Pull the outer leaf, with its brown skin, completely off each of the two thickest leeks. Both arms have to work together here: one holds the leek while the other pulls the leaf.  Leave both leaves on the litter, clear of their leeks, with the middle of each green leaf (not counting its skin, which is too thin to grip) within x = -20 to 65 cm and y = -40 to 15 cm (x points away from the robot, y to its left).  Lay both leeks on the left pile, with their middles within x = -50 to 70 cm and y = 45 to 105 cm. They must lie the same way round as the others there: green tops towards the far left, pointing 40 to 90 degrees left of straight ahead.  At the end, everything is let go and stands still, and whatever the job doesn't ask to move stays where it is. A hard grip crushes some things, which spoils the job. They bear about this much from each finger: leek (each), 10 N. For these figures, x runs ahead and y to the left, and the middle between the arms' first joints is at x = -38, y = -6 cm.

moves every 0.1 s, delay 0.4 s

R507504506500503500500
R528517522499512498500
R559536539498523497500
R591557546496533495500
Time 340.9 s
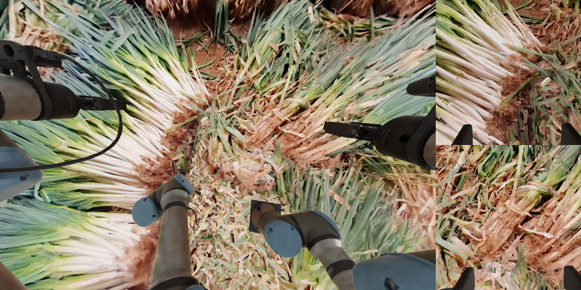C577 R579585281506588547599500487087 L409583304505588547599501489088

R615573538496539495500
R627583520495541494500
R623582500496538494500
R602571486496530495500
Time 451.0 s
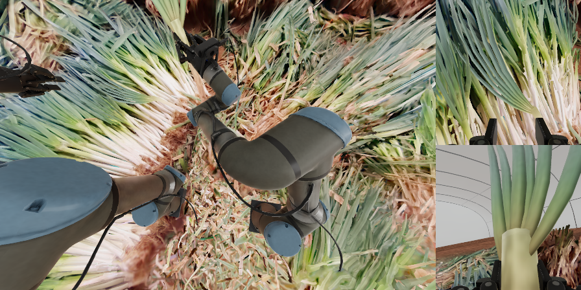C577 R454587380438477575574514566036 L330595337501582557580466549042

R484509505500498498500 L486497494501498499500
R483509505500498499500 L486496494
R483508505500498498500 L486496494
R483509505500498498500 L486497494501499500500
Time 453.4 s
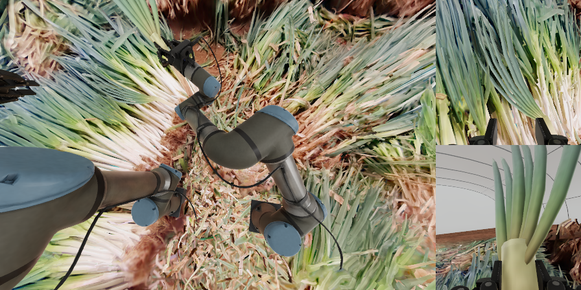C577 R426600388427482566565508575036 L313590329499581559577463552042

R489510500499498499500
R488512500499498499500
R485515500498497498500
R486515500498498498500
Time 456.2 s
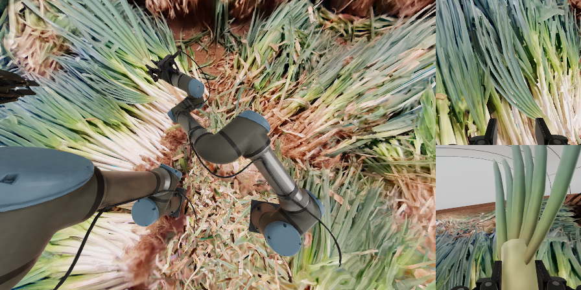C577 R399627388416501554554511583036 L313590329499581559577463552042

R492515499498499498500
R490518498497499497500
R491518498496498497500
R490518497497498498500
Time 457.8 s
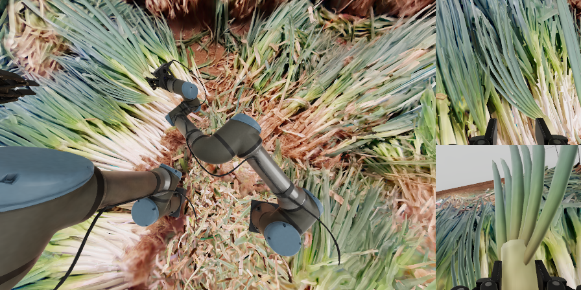C577 R387646386414516548551517584036 L313590329499581559577463552042

R492520499496499496500
R492519499497499497500
R494515499497499498500
R495515499497499497500
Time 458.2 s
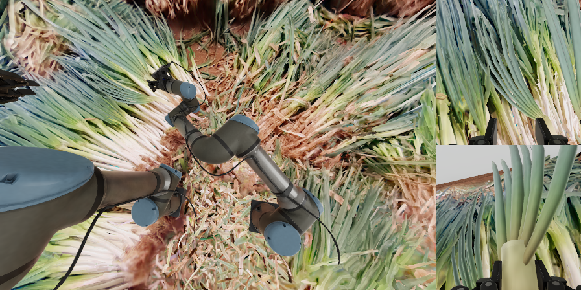C577 R385651386414522546550518584036 L313590329499581559577463552042

R495517498496500497500
R493519499496500496500
R493519498496499496500
R494517499497499496500
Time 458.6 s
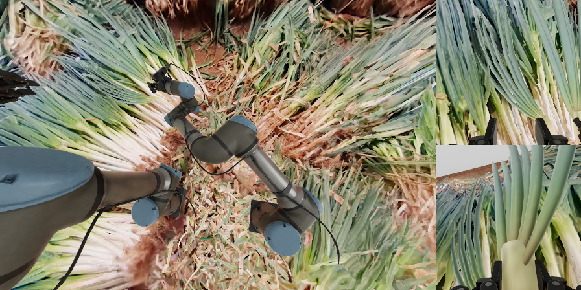C577 R383655386414526545550520584036 L313590329499581559577463552042

R495516498497499497500
R496515499497500497500
R496514499496499497500
R496514499497499497500
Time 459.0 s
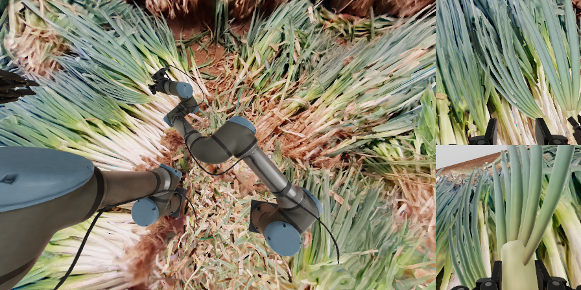C577 R381661385416532543551521584036 L313590329499581559577463552042

R497513499497499497500
R498513499498500497500
R498510499
R498508499498500499500
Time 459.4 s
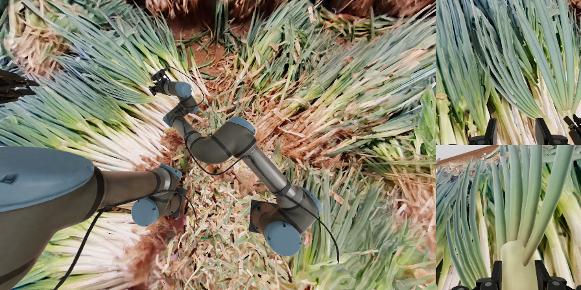C577 R380664385416537541551523583036 L313590329499581559577463552042

R498509499
R498510499497500498500
R499510499498500498500
R499509499498500498500
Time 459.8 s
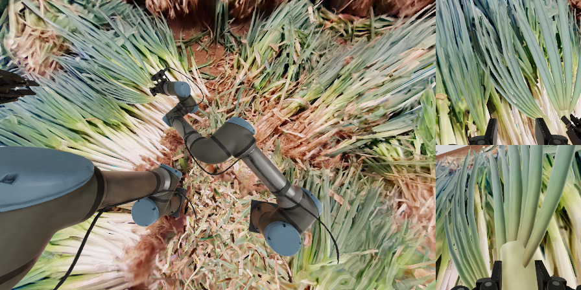C577 R379667385417539540551524582036 L313590329499581559577463552042

R499507499
R498508499499500498500
R498508499
R499507499
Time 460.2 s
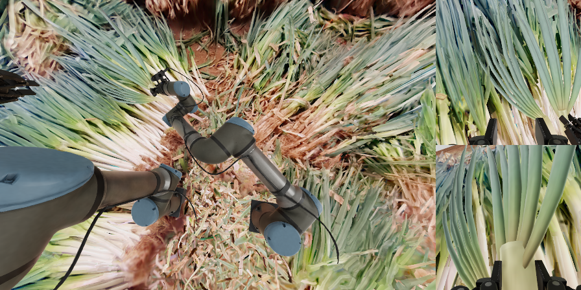C577 R379669386418541540552525582036 L313590329499581559577463552042

R499505499499499499500
R499507499
R499507499498499498500
R500507500
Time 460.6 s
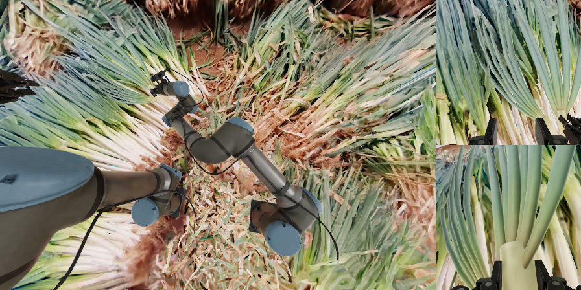C577 R379670386419543539552524582036 L313590329499581559577463552042

R500507499
R500505500499500499500
R500507499
R499508499
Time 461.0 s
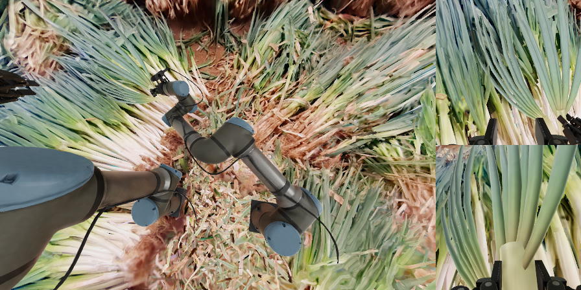C577 R378671385419545538552525582036 L313590329499581559577463552042

R499507499499500499500
R499508499
R499506499
R499505499
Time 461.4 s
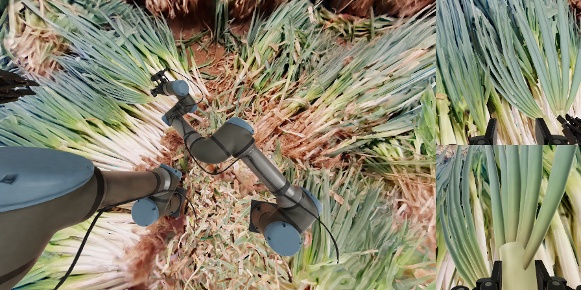C577 R378672385419545538552525581036 L313590329499581559577463552042

R499504499
R500505499
R500504499
R500503499
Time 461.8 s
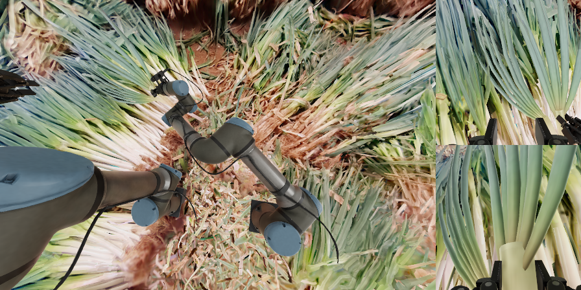C577 R378672386420546538552525581036 L313590329499581559577463552042

R500503499
R500503499
R500503499
R500502500
R500502500
R500502500
R500503500
R500500500
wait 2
R500499500
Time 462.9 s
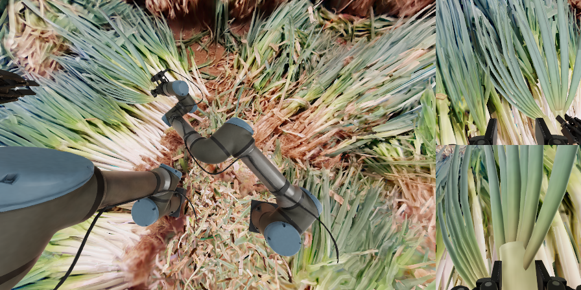C577 R378673386420546538553525581036 L313590329499581559577463552042

hold
hold
hold
hold
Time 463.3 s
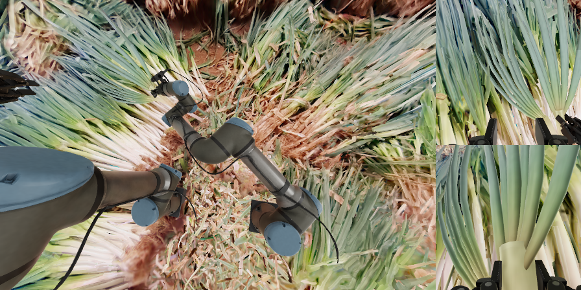C577 R378673386420546537553525581036 L313590329499581559577463552042

R500498500
R500498500 L500502504
R500498500 L498507517501500501500
R500498500 L496514536502500502500
R500498500 L495522556503501503500
R500498500 L499531572503502503500
R500498500 L506538587504502503500
L517544597506502502500
L530549604507502502500
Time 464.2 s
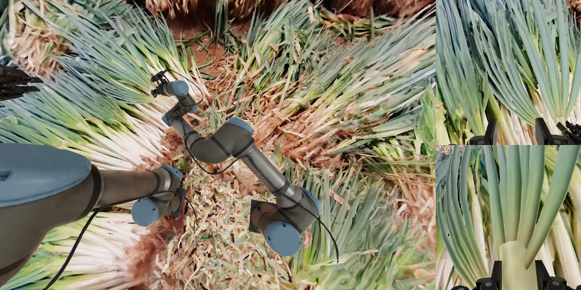C577 R378674386420547537553525581036 L312595340498579561578463551042

L543553605508503502500
L556556602509503501500
L564556593509503500500
L570554582509503499500
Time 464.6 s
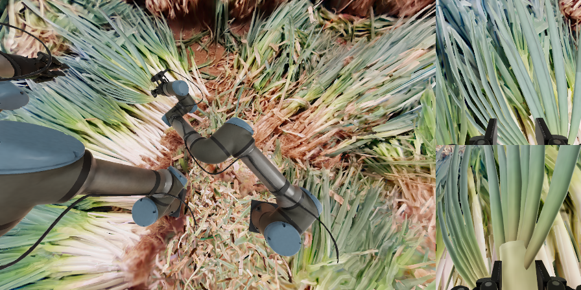C577 R378673385420547537553526581036 L316610374497575566580463546042

L569548569508503499500
L564542554507502498500
L551532538506502498500
L533520522504501498500
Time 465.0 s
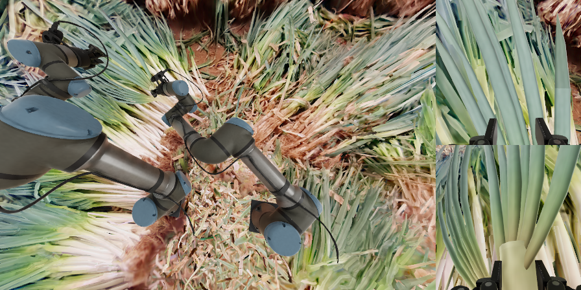C577 R378673385420546537552525581036 L338630409498567574582459539042

L515508509
L505501503
hold
hold
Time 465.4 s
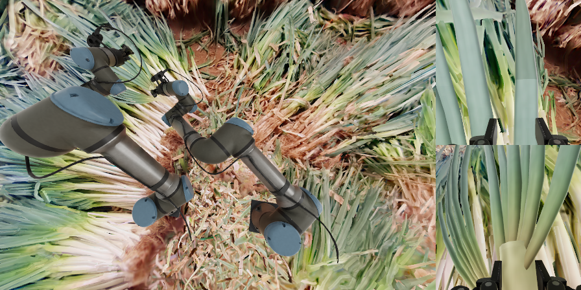C577 R378673385420546537552525581036 L358643425502561579582454533042

hold
L501502504
R500501501 L501504508501501501500
L501505509
L501505509
R501505499 L501504509501500501500
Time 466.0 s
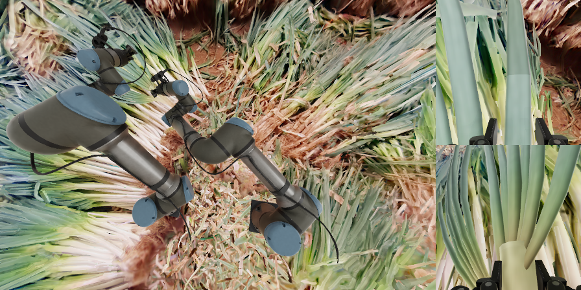C577 R378673385420546537552525581036 L359643426502560580582453533042

R501505500 L501505509
R501503500 L500503506
L500503505
L500503505
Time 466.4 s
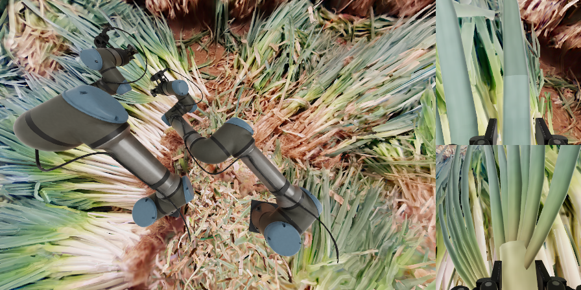C577 R378672386420546537552525581036 L359645429502560580583454532042

L501504506501501500500
L501503506
L501502505
L499502504
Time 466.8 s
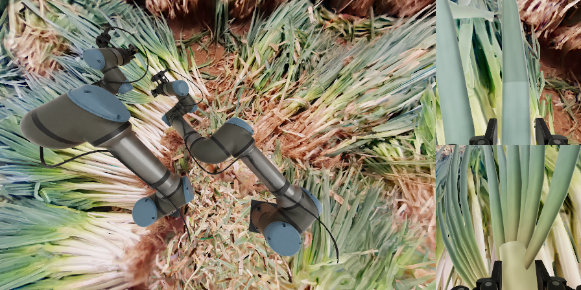C577 R378673386420546537553525581036 L359646431502559581583454532042

L500503504
L500503504
L500503504
L500502503
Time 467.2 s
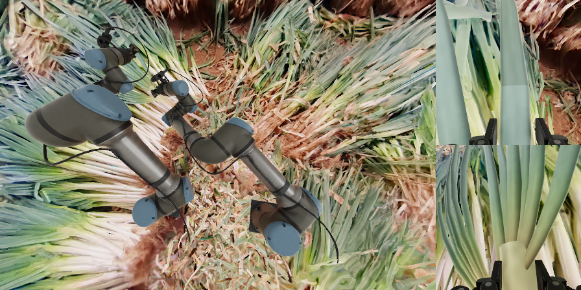C577 R378673386420546537552525581036 L359647433502558581583454531042

L500502503
L501502503
L501502503
L500502502
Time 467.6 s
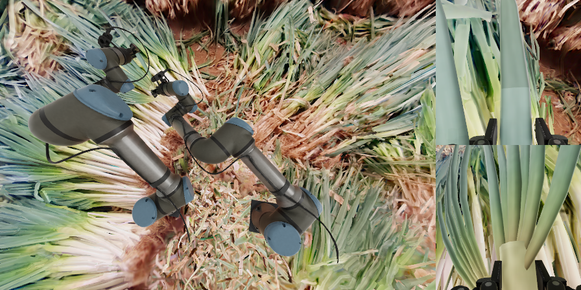C577 R378673386420546537552525581036 L359648434502558581583454531042

L500502502
L500502502
L500501502
L500502502
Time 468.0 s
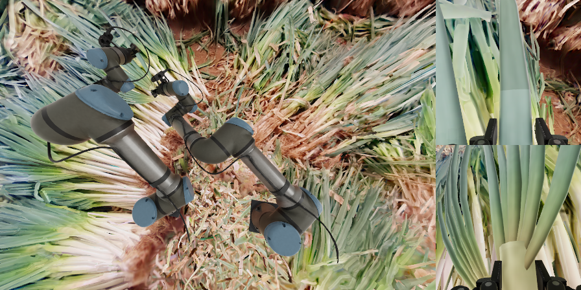C577 R378673386420546537552525581036 L359648435502558581583454531042

L500502503
L500502503
L501502503
L501502502
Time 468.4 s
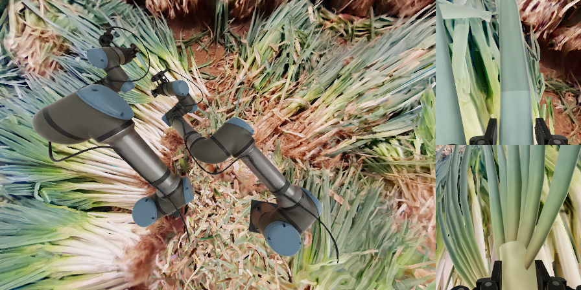C577 R378673386420546537552525581036 L359649436502558581583454531042

L501501501
L500501501
hold
hold
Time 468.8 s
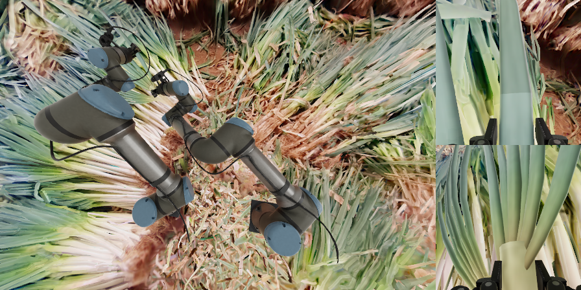C577 R378673386420546537552525581036 L359649437502558581583454531042

hold
hold
L500500500500500500487
L500500500500500500487
L500500500500500500488
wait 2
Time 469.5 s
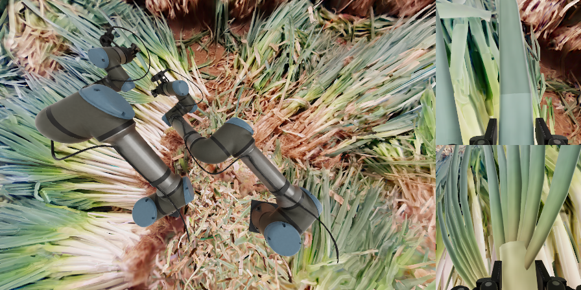C577 R378673386420546537552525581036 L359649437502558581583454531041

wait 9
L502498501500502502500
L505497502501503503500
L507496502501504504500
L508495502501504503500
L507497501501504503500
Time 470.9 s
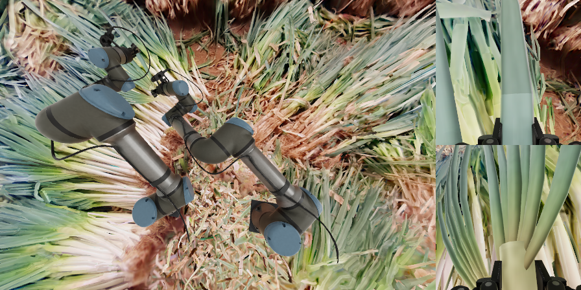C577 R378673386420546537552525581036 L359649437502558581584454530029

L507497501501504503500
L505497501501503503500
L505498501500502502500
L505497501501502502500
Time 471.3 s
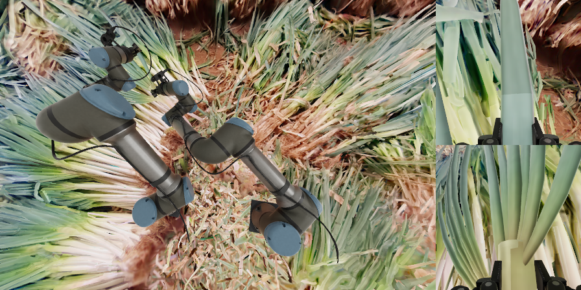C577 R378673386420546537552525581036 L361649438504558582587458526029

L506497501501503502500
L504497500
L504491503500502501500
L505485505500502502500
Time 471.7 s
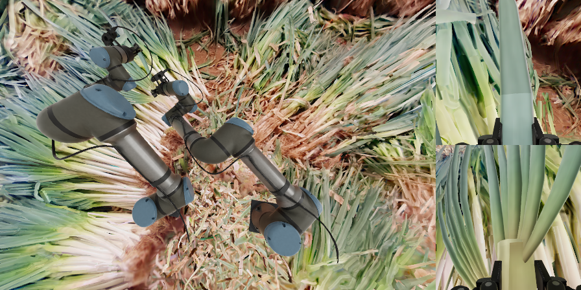C577 R378673386420546537552525581036 L363648438505557582589460522029

L504486505
L502492502
L500498500
L500498500
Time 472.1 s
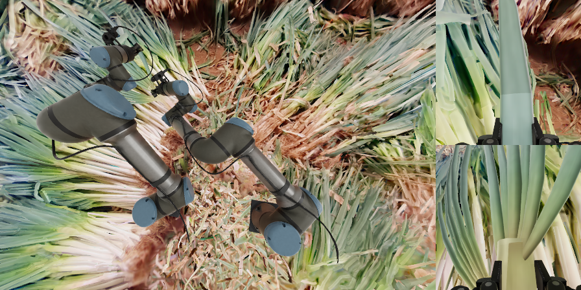C577 R378673386420546538553525581036 L364646439506557582590462519029

L500498500
hold
hold
hold
hold
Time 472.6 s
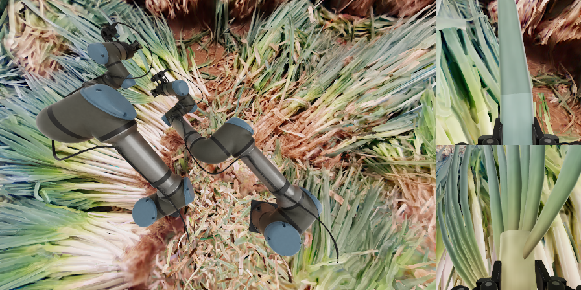C577 R378673386420546537552525581036 L365644440506557582591463519029

L501489505500499499500
L501478510499498499500
L502468515496494500500
L502466516493490501500
L501470513490486502500
L500477509488484503500
L498485503487484503500
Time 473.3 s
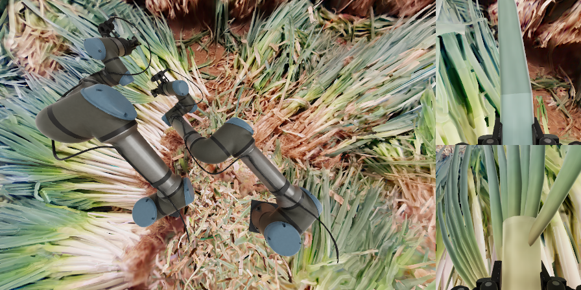C577 R378673386420546537552525581036 L365638443504558581590463522029

L498488501487483503500
L496492494486484502500
L495490490485484502500
L491481478486488500500
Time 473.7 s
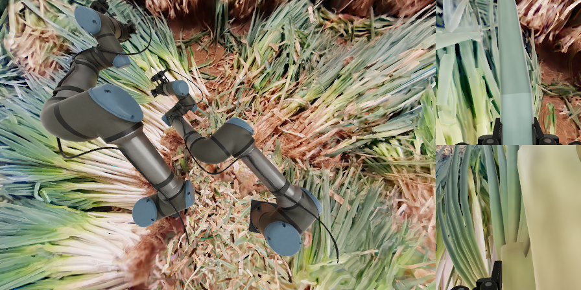C577 R378673386420546537552525581036 L365627447487569572585470544029

L488472469487491499500
L485464461492498497500
L483457460495501497500
L483457460498505496500
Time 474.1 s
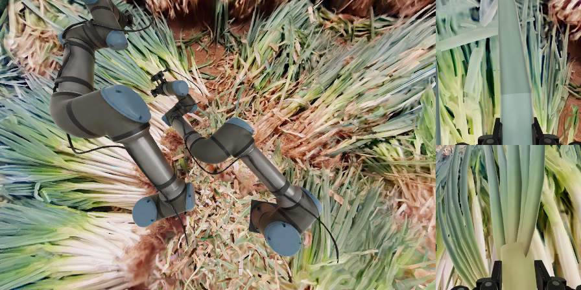C577 R378673386420546537552525581036 L363623443473580554575482564029

L484458460498505496500
L485462464498505496500
L488466467498504497500
L492481481499502498500
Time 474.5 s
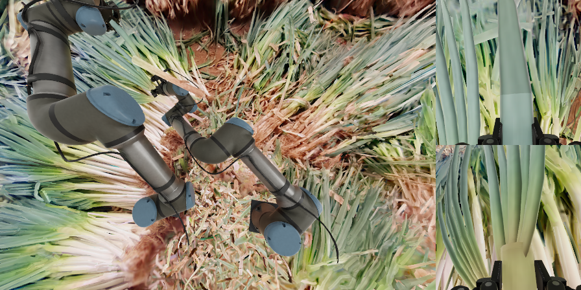C577 R378673386420546537552525581036 L358608428476585547574485565029

L496492492
L499502500
L499502500
L499503500
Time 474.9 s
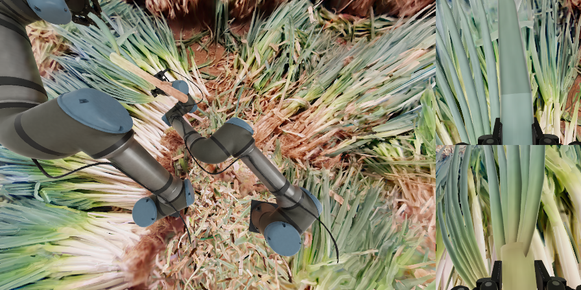C577 R378673386420546537552525581036 L354595417482587547577483562029

L499502500
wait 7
R500499500500500500512
R500498500500500500512
R502486498500500500511
R504473496
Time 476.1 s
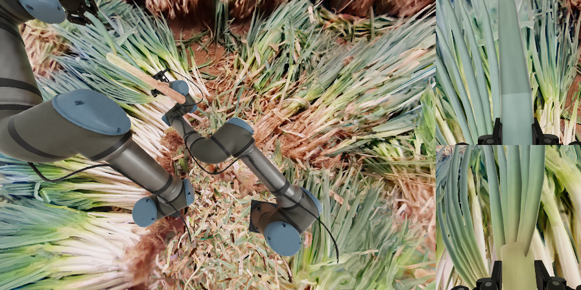C577 R378673386420546537552525581036 L353595416482587547577482562029

R509458497
R513452499501501501500
R521453504501503501500
R526456507501504500500
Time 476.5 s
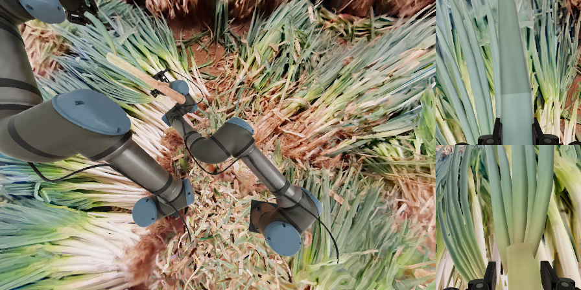C577 R379670385420547537553526581047 L353595417482587547577482562029

R531460512500505500540
R533462513500505500540
R522475509500504501539
R509486504501502501527
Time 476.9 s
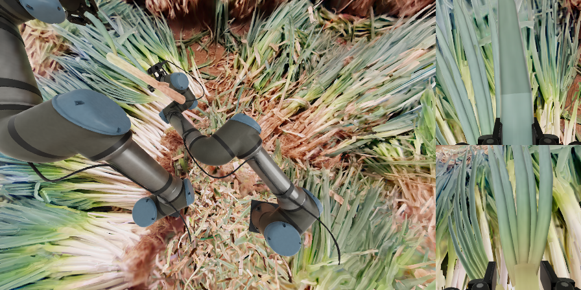C577 R385655385421546540555525580047 L353595417482587547577482562029

R500496500501500500514
R500497500
R500497500
R500495500
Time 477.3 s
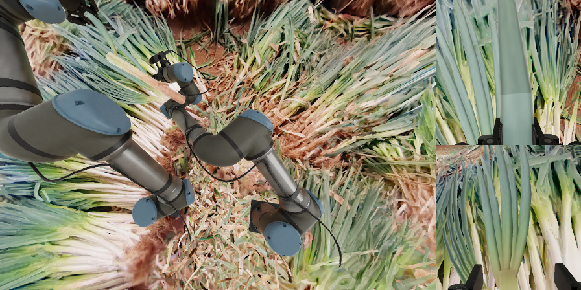C577 R394647389423546543558526577086 L353595417482587547577482562029

R500496500
R500497500
hold
hold
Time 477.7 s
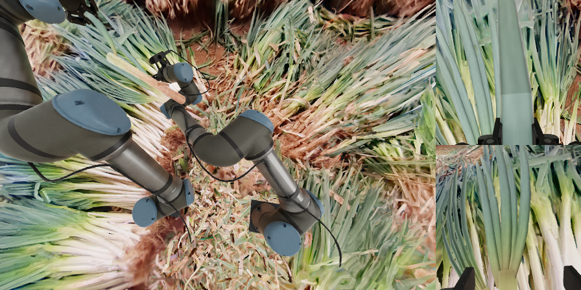C577 R394646389423547543558525577087 L353595417482587547577482562029

R511498506499502500500
R544493522498506498500
R593486543496514495500
R646478557495520492500
R607484538496515494500
